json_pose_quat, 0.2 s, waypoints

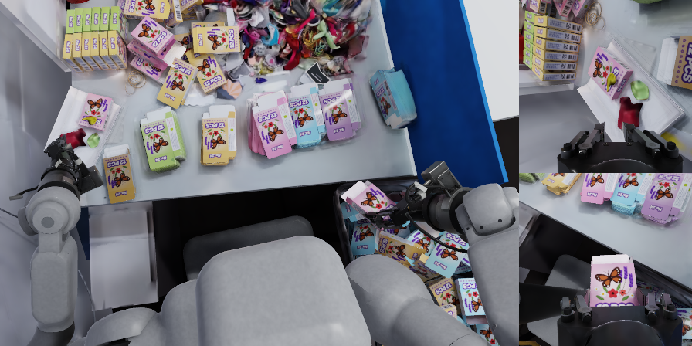R 156 -301 168, 21 35 -91, 43 -87 -23, 65. L 476 379 74, 70 12 -71, -70 -12 -71, 24. Camera 109 -29 1145, 17 -4 -98, -21 -98 0
{"right": {"position": [0.156, -0.301, 0.168], "rotation": [0.152, -0.957, -0.203, -0.141], "gripper": 0.065}, "left": {"position": [0.476, 0.379, 0.074], "rotation": [0.293, -0.706, 0.596, -0.245], "gripper": 0.024}}

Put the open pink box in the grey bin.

{"right": {"position": [0.127, -0.317, 0.164], "rotation": [0.154, -0.960, -0.181, -0.145], "gripper": 0.062}, "left": {"position": [0.476, 0.378, 0.074], "rotation": [0.294, -0.706, 0.596, -0.246]}}
